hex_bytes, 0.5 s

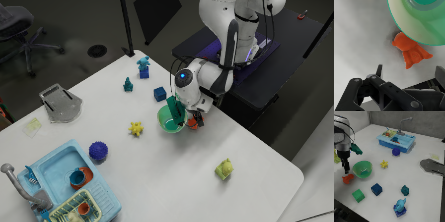R 152 895 566, 27 95 13, -28 -6 96, 88. Camera 989, 0 83 56, 100 0 0

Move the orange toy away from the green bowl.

7D887186B6F78ED555000
